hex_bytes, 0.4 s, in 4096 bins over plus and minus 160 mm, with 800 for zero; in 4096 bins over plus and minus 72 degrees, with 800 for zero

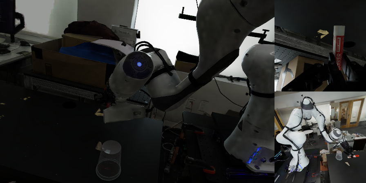R -55 371 630, -23 72 66, -93 4 -37, 17. Camera 566, 7 44 90, 99 -16 0

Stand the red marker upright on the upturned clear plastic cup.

94A8355D78156D3817FFF
